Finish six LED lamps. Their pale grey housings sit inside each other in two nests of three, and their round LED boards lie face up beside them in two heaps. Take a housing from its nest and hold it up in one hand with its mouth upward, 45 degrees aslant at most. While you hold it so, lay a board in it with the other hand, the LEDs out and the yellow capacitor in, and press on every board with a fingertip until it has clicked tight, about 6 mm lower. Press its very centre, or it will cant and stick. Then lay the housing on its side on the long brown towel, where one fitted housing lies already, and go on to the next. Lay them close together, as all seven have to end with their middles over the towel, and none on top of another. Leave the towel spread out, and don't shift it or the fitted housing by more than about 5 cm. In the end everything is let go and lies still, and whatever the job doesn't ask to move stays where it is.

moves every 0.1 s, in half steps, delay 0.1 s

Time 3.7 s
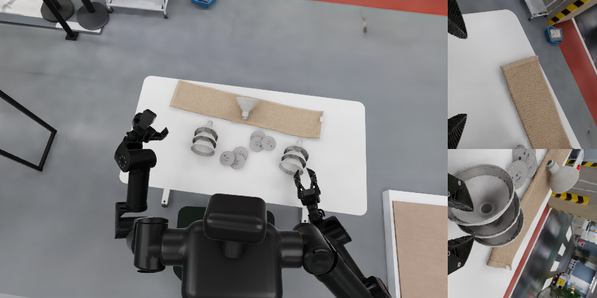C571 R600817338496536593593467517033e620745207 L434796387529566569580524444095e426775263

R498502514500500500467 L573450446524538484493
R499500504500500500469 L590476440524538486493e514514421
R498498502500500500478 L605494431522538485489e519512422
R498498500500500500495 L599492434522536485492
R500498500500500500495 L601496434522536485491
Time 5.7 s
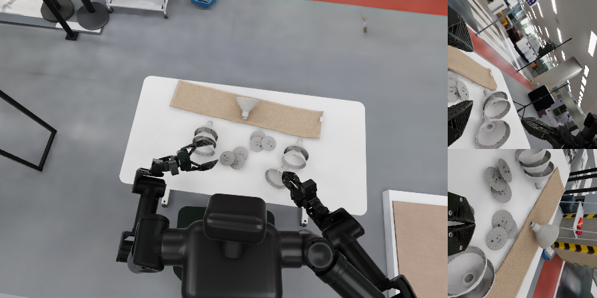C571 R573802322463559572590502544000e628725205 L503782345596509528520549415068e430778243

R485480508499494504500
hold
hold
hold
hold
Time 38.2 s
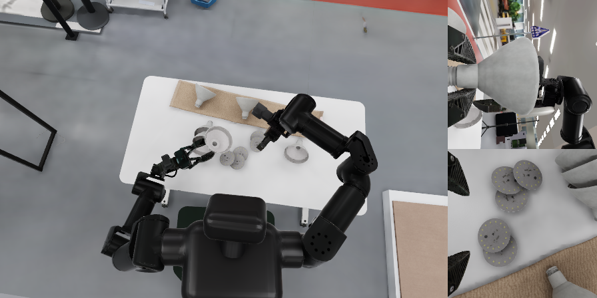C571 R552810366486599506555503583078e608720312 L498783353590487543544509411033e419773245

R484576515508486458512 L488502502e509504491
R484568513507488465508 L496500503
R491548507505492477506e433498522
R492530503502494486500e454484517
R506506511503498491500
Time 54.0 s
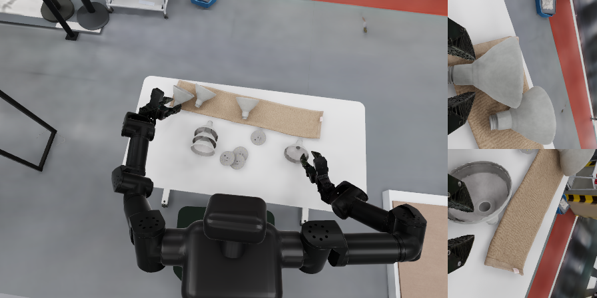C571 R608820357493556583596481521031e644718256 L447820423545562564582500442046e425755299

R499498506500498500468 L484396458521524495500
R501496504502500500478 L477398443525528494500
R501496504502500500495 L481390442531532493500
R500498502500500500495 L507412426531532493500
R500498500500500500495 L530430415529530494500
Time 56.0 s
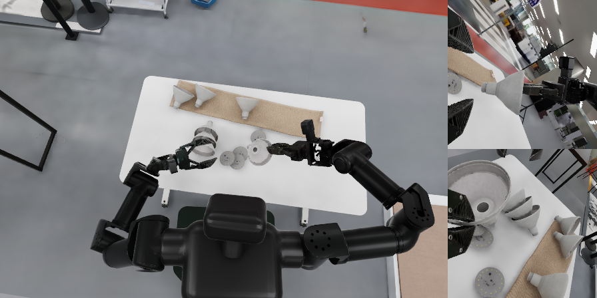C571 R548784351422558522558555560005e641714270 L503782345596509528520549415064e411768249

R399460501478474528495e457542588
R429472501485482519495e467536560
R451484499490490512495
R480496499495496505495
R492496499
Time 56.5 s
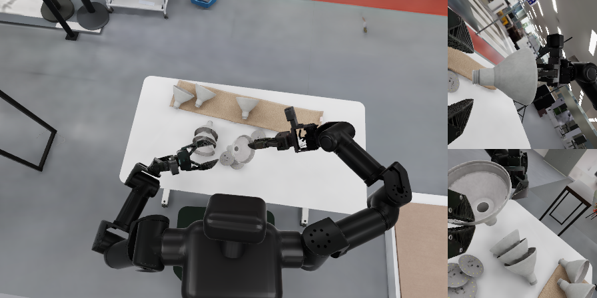C571 R532778350412548503540570559005e634720285 L504782345596510528519550415064e412768249

hold
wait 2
L508500501
L517500504
L540498508
L557496514498500498500
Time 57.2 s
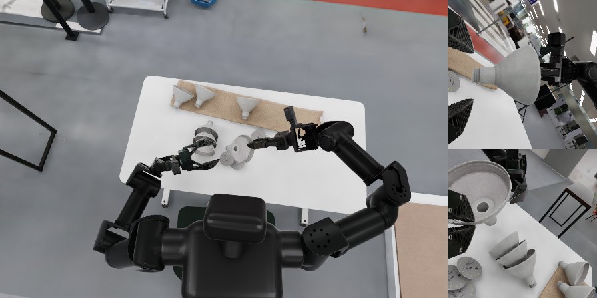C571 R532778350412548503540570559005e634720286 L507783346595510528520549415064e414770250

L563496513498500498490
L561498515500500498490
L544500511502500498488
L529500508502500500493
L513500504500500500460
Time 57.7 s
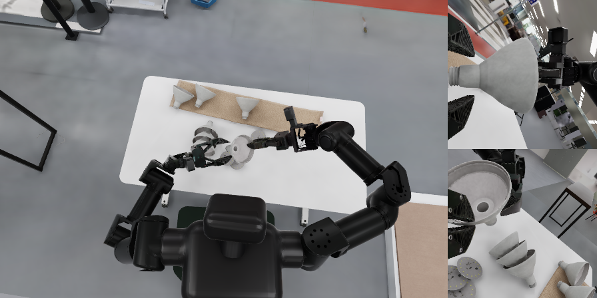C571 R532778350412548503540570559005e634720286 L519783349595510528520549415052e420774253

L506498501500500500460
L502498500500500500460
L502498500500500500469
L502498500500500498469
L502498500500500498469
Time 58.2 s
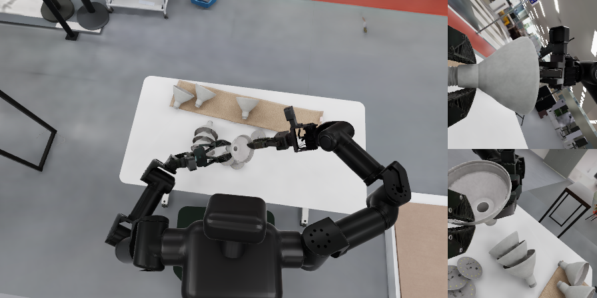C571 R532778350412548504540570559005e634720286 L519783349595510528520549415032e420774254

hold
hold
R500500500500500500525
R500500500500500500525
R500500500500498500521
R500500500500498500509
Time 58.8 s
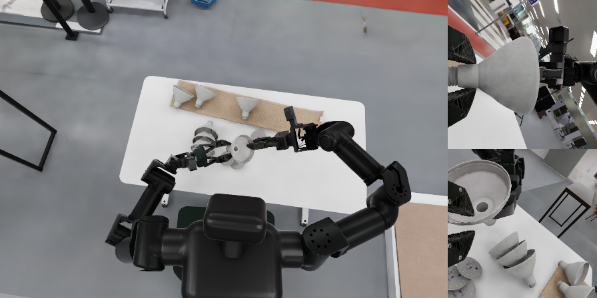C571 R532778350412547503540570559027e634720286 L520783349595509528520548415032e421774254

hold
hold
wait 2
R512494500
R522488499
R551476502504498497506
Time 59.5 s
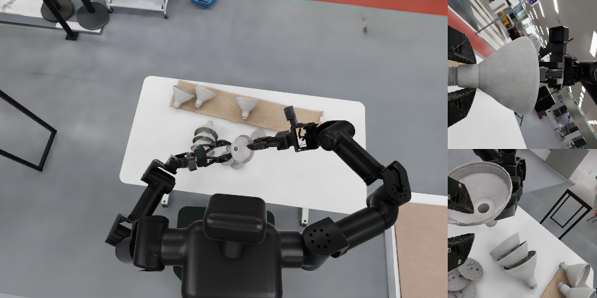C571 R534777350412548502539570559029e634719286 L520783349596509528520548415032e421774254

R572468505506494497506
R558490520515480492510
R530518526522466485508
R510530523524460482510 L494498501497498496490
R508532525526458484507 L490498503495498493490
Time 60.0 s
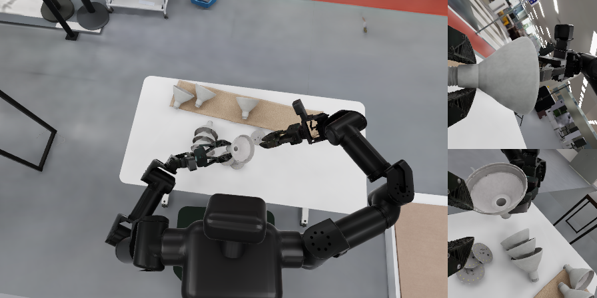C571 R546777353418556490530557576041e632717289 L519782349595508529521548415032e421774253

R508534525526458484510 L483504505488494488490
R508536523524460482508 L476504504481492483490
R510534523524458482510 L472506504479492481490
R510534525524458484507e467512535 L473506506481492481490
R510534525524458484510e466514531 L473506506481490479490
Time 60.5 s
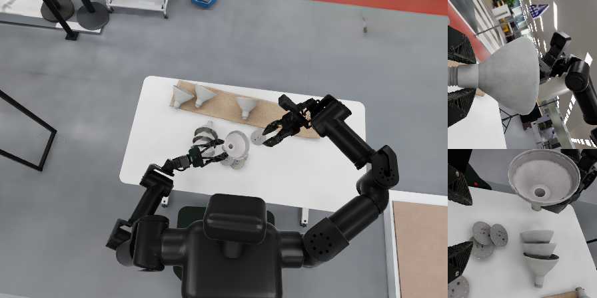C571 R549786360435572477504534594054e624717300 L513782351594498534533531411032e422775250

R510538523524460484508 L474506504481490479490
R509540521524460482510 L474506504481492479490
R510538523524458482507 L473504506481492481490
R506538523524458482509 L480504503486494486490
R505542521524458482507 L486504500488496490490
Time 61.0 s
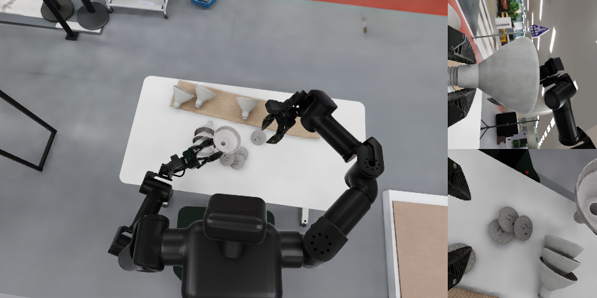C571 R552796366457586474472514595067e616719307 L507782353590487542544510411032e424776246

R501546520524458482509 L494504499493498495490
R501548520524458482506 L498504498
R499550520524458484508
R497552521524460484506e470520515
R497552519524460482508
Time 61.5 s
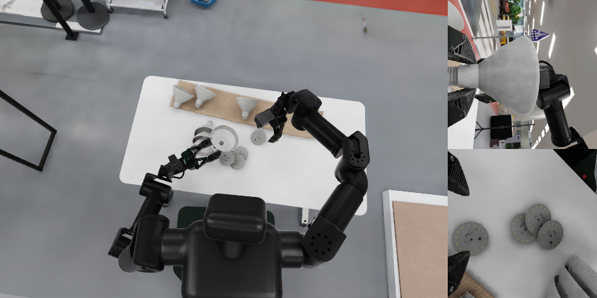C571 R553808372480597483439501579078e609721312 L506782353589486544545507411032e424776244

R494554515522458483506
R496554517522458483508
R497554519524458482506
R498548514520462485507
R498542510516468487505
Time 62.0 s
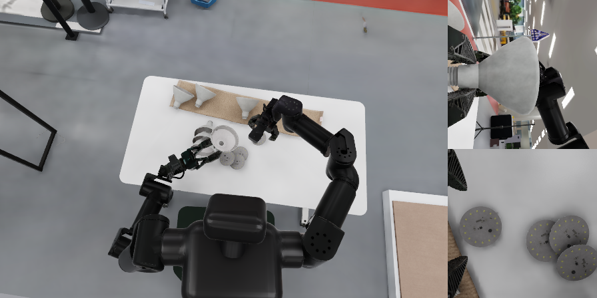C571 R552821378498600501414498551088e603724315 L506783353589486544545507411032e424776244

R499528508511478490500
R498518502507486493500
R498510500504494497500
R499504496
R499502496
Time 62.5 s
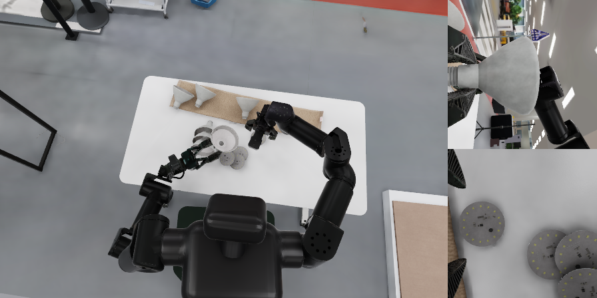C571 R552825379503600507409499541091e600725315 L506783353589487543545507411032e424776244

hold
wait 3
R502514500
R500528500498500502500
R500548500
R500562502496500503500
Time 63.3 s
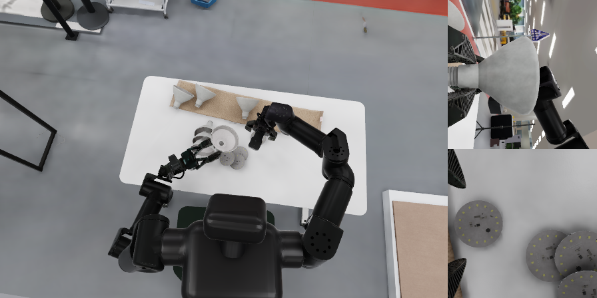C571 R552830380501600507409498541091e599727316 L506783353589487543545507411032e424776244

R498554498
R498540498
R496518499498498500475
R500506498498498498475
R498500502500500500479
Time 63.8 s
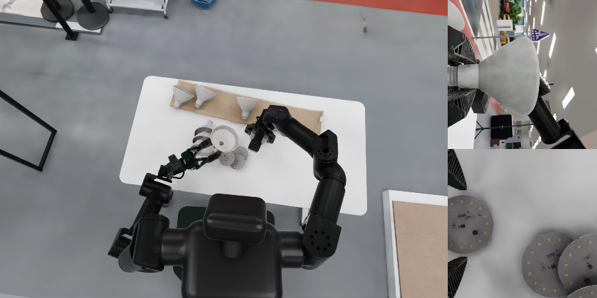C571 R552838379501600505409499541077e594731316 L506783353589487543545507411032e424776244

R498500500500500500490
R498500500500500500490
R498500500500500500490
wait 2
R498488500
R498476500
R500448500500502500490
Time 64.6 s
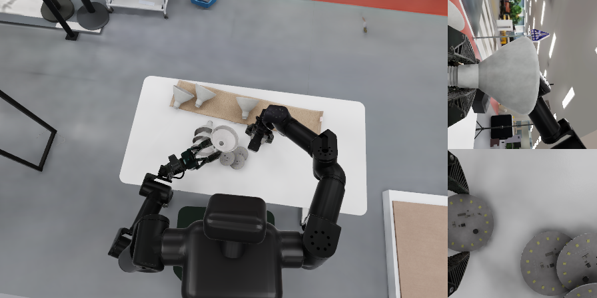C571 R552835379501600504409499541077e596729316 L506783353589487543545507411032e424776244

R502426502500504502490
R492402499497516509490
R485392496492528511490
R476384491488536514490e540480486
R474382490488542516490e540484484
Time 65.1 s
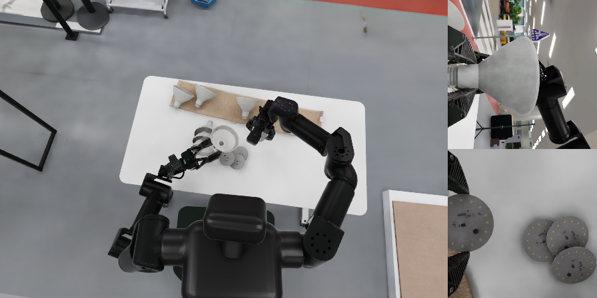C571 R549813377495600498418497557077e603723315 L506783353589487543545507411032e424776244

R469384484487544520490
R473386484487542518490
R472382488487542518490
R472382488487542518490
R469382484486544516490
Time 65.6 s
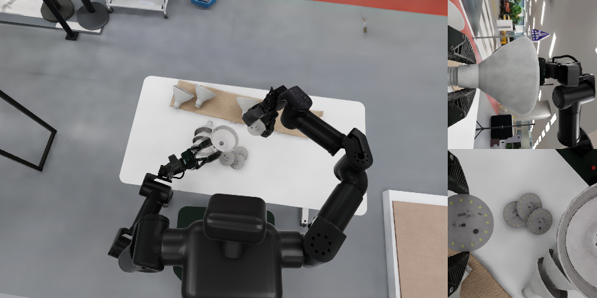C571 R541785372476597490449497586077e610717312 L506783353589487543545507411032e424776244

R465382483486542516490
R445396470489540518490
R431412460490538516490
R413448444492528511490
R400474438494520511490e461524522
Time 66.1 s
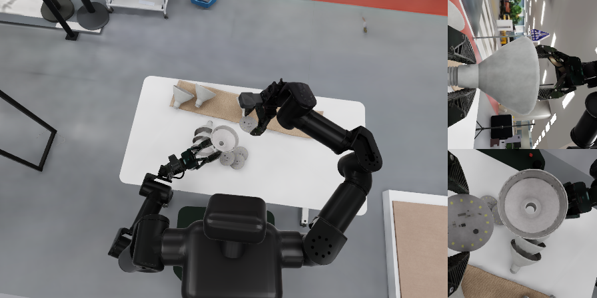C571 R526763364460591491484503599077e609712313 L506783353589487543545507411032e424776244

R406492437493512509490e455536523
R417500446495510507490
R444500464497506505490
R462500473499502504490
R484500490
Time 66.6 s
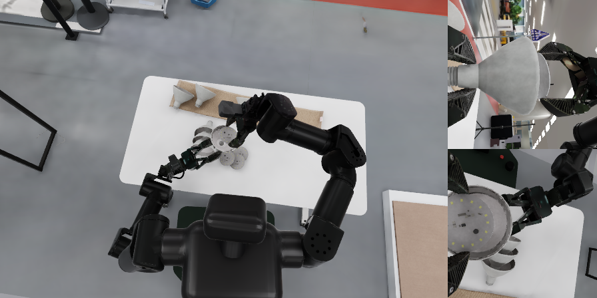C571 R509763353455589492493506600077e601717317 L506783353589487543545507411032e424776244

R493498493
hold
hold
R498502500502500502490
R494506501506502501490
R490516500509504503490
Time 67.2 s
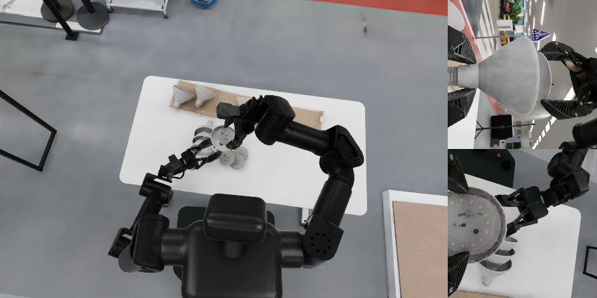C571 R508763352454589494494504600077e600720317 L506783353589487543545507411032e424776244

R486522498511502504490
R487524496507500503490
R493520497
R498508500500500502514
R498502498500500500508
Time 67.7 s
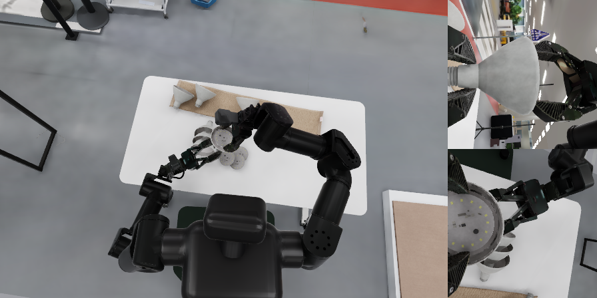C571 R505768352452588499495498600078e600724316 L506783353589487543545507411032e424776244

R500500498500500500506e504492501
hold
hold
hold
hold
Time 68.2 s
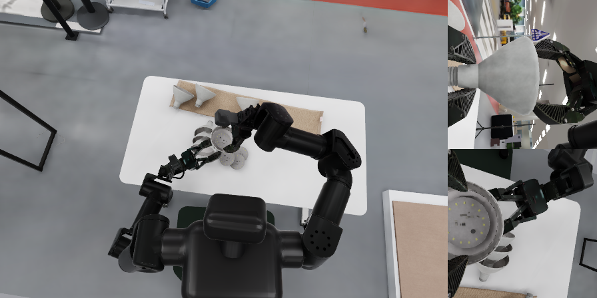C571 R505768352452588499495498600084e600724316 L506783353589487543544507411032e424775244

hold
hold
R504492501
R506484501
R513470504497500492485
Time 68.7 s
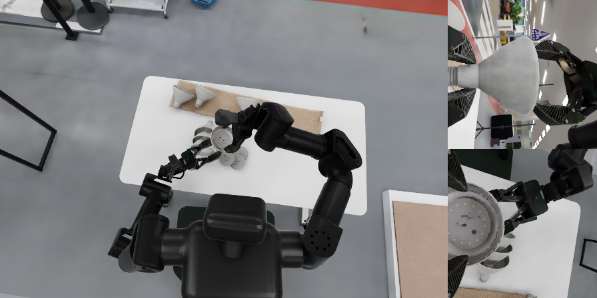C571 R506767352452588498494499600084e600721317 L506783353589487544545507411032e424775244

R519462507496498484485
R520458511497498480469
R522462511496498476476
R516472510497498482478e479426509
R508480511500498490488e486446504
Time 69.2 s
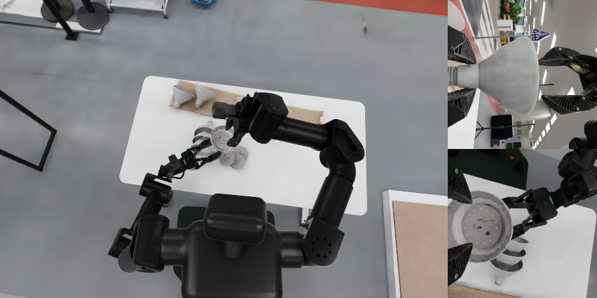C571 R511759352467594492493506600051e596708319 L506783353589487544545507411032e424775244

R505488507501500496494
R501494504
hold
hold
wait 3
R494510501500500500473
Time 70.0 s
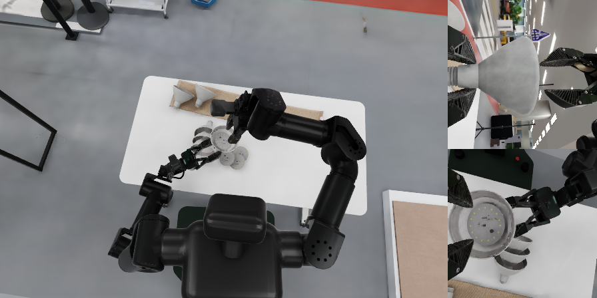C571 R512758353469595492493506600045e595703320 L506783353589487544545507411032e424775244

R492520499498500500473
R490536498498500498461
R488544498498500498474
R487544494498498500486
R487540494
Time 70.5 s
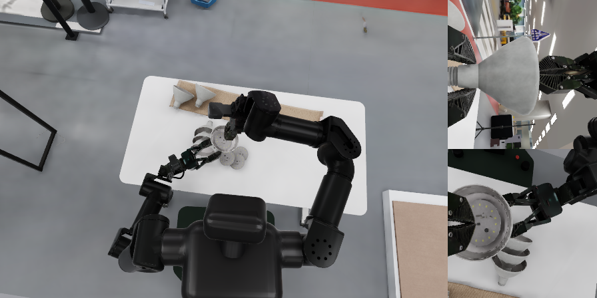C571 R509765353469595492493506600000e593707321 L506783353589487544545507411032e424775244

R491532495
R493526495e498502500
R495524497e500498500
R500520498
R500522498
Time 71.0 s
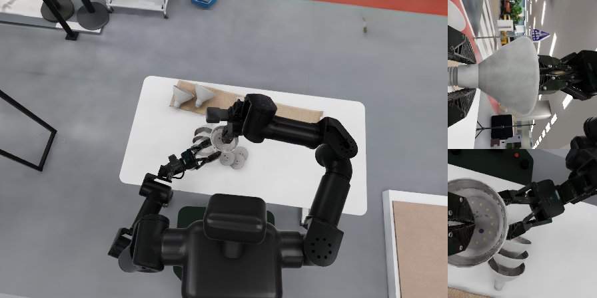C571 R507771353469595492492506599000e593709321 L506783353589487544545506411032e424775244

R497526496
R497526496 L502494500
R497522496 L502490500
R497518494 L504486499
R499516494e498496500 L504484499
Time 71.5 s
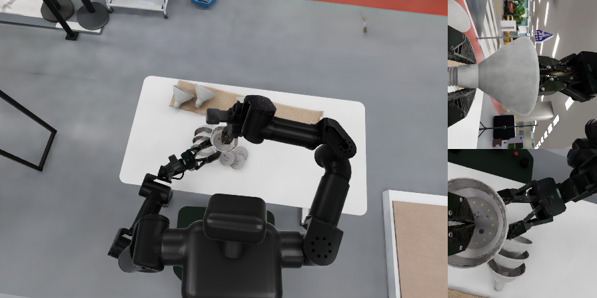C571 R507774353468595492492506600000e593710321 L506785353589489544545505411032e424775244

R501504496e500488500 L504482499
R505494495 L506482499
R510470497 L506482499
R514450500 L504490499
R519438503500500498530
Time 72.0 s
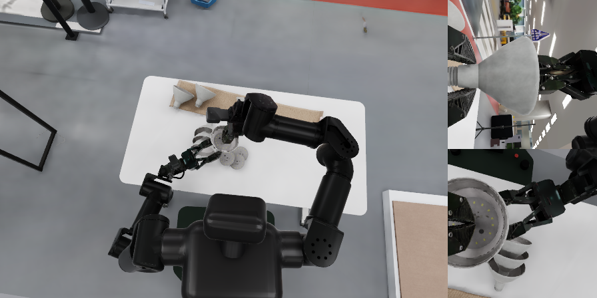C571 R508768352469595491492507599000e594706320 L507780353589485543544508411032e424776244

R521434507502502500530 L496520501
R517450507502502500540 L496522501
R511466504502500500525e509464493 L498514500
R504486501500500500514e505476495 L498510498
R505494505500502500505 L498506498
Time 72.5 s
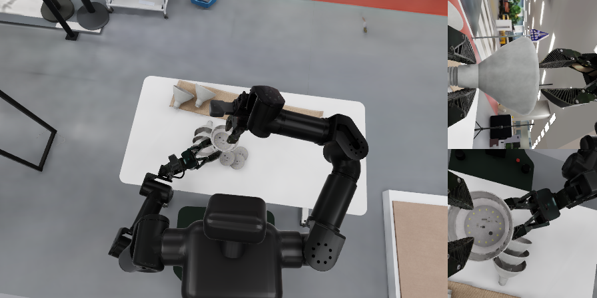C571 R511758353469595491492506599043e596698319 L506782353589486543545507411032e424776244

L500502500
hold
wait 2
R512500498503498504500 L498502514499498504490
R521500495505496509500 L498506527495498509490
R549504487509494519500 L495508559491498518490
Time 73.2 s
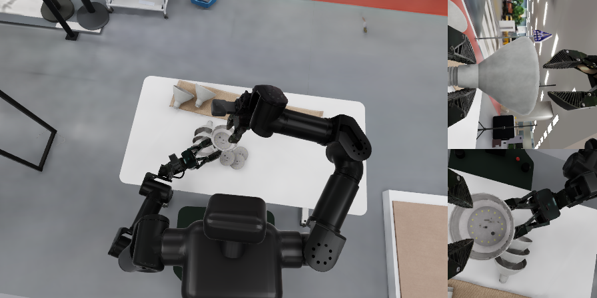C571 R514757352465593494490503599044e606701312 L506785357589493545545505411032e423775250

R568508480512492528500 L493512588486496524490
R591516476516494536505 L491510613484496531490
R601522473520494541505 L494514620481496533490
R597532475520502541507 L491512629481496535490
R589540474518508542505 L491514629479496536490
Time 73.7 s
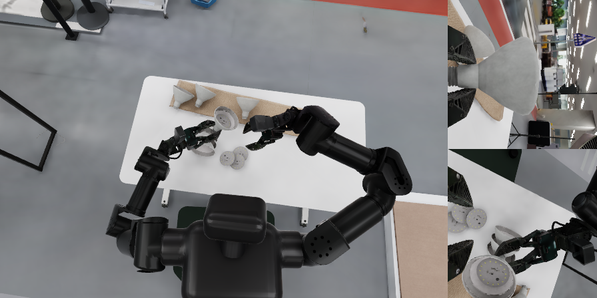C571 R532759348437578506486481597049e631709289 L504791382585524547547503412032e422771270

R575546472518512542506 L491524627479496536490
R569552475518516540500 L496534622481496535490e554452631
R563558472516516538506 L497564602480496531490e565456609
R561560475514516538500 L498584583482496527490
R541562480516512540506 L496610555483496523490
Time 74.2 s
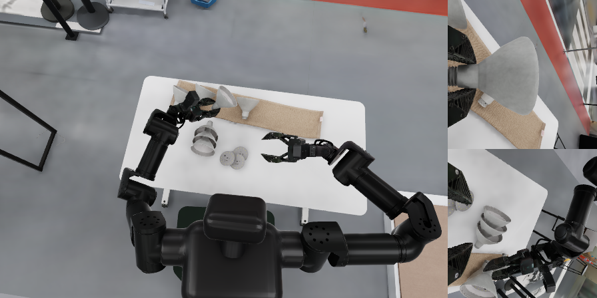C571 R546767344414544527508459591057e644713260 L501805410571556543551501414032e433761298

R526566484516508540500 L500612538489498520490
R494566489514502536506 L501600520492500513490
R473564498513498532500 L500576512495500507490
R470544501510496523500 L497548507
R478534499504498512500 L500536500
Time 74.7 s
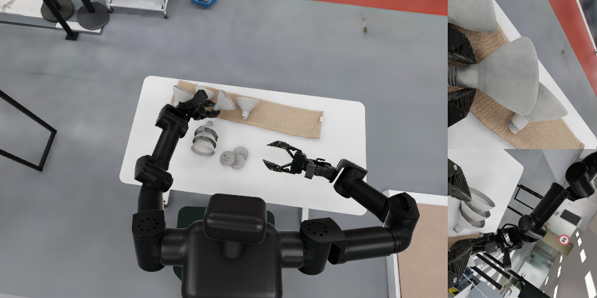C571 R546779343406511534524451584063e641724265 L500827416565565540551501414032e447754309

R488514500 L502516502500500500515
R493508497 L502504500500500500515
L502496502500500500513
L502500500500500500506
hold
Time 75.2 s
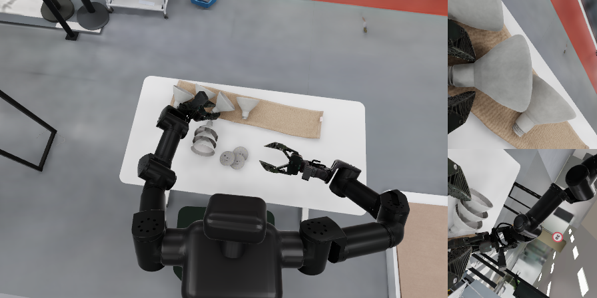C571 R545781344406509534525450583063e639729268 L501829416565565540552501414045e449753310

hold
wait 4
L497488496
L493474495
L485444492
L480424487
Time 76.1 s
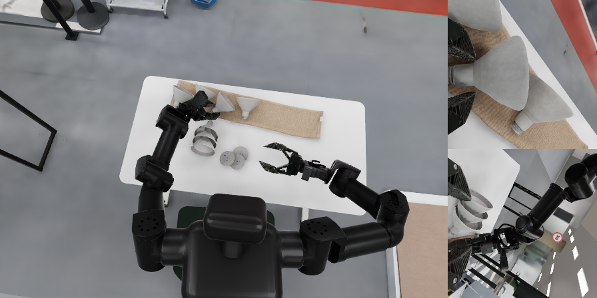C571 R544781343406509534525450583063e639729268 L499824415564566540552501414045e442755306

L470408464506498499500e405520450
L464406439512498496500e392524427
L457420414514498498500
L453428404514496498500
L444454395516494500500
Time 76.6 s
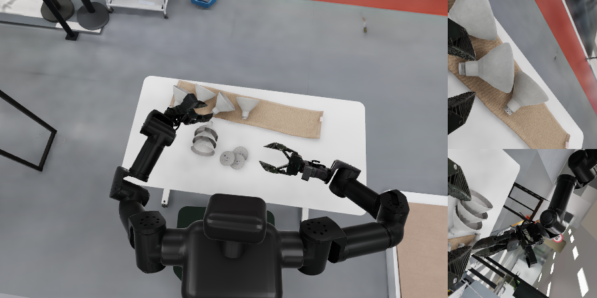C571 R544781343406509534525450583063e639729268 L489802400564560548555508417045e420760287

L436480388520490501500
L435506380518490501500e436512342
L437510380518492501500e447496338
L432516383518490501496
L431518381518488501500
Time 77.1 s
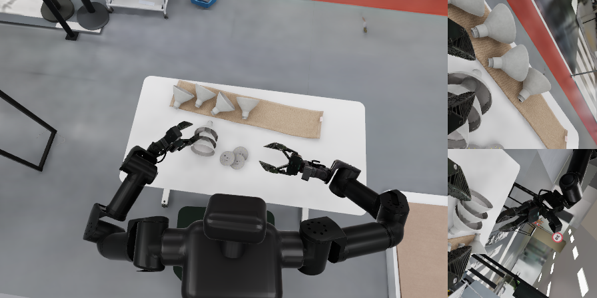C571 R544781343406509534525450583063e639729268 L471800369558548566563525426044e405761250

L454540400518488499500
L478560420520490497500
L497560452514494496500
L507548477508496497500
L506518497
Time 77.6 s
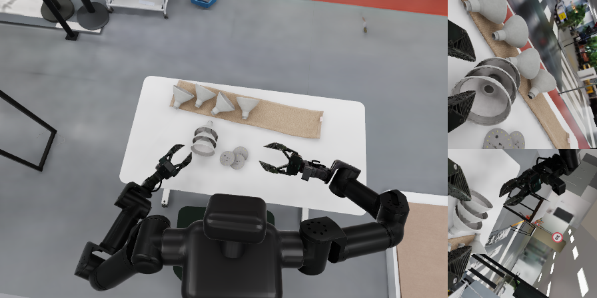C571 R544781343406509534525450583063e639729268 L468810356554537575568533435042e405759229

L504508499
hold
hold
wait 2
L501504506
L504510512498500500500
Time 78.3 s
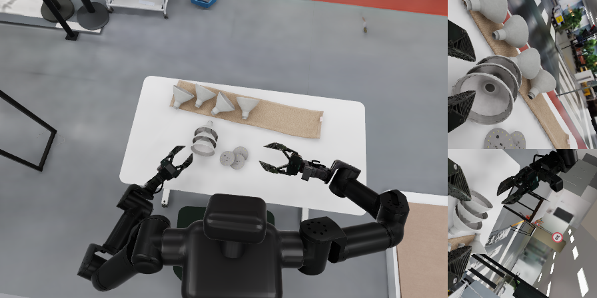C571 R544781343406509534525450583063e639729268 L468811356554536576568533435042e407761230

L514520526
L522528539496498501500
L527528542498498500491
L529520542500500500491
L521516529500500500490
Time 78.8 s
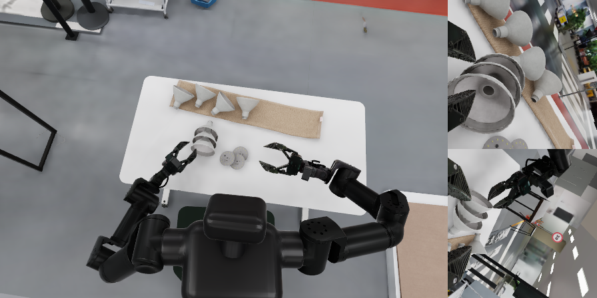C571 R544781343406509534525450583063e639729268 L473817365553538576569532435036e411766236

L515508520500500500494
L507506509500500500467
L503502504500502500469
L500500500500502500478
hold
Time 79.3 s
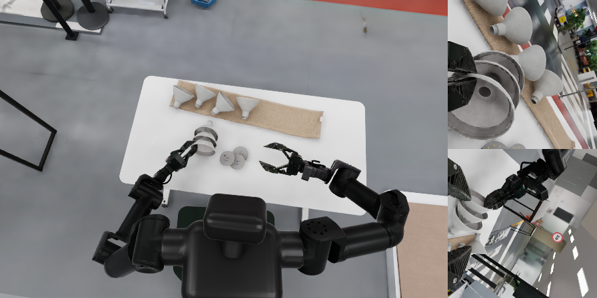C571 R544781343406509534525450583063e639729268 L475818368554538576569533435005e413768239

hold
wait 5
L498496490
L497492478
L489486457
L485482440
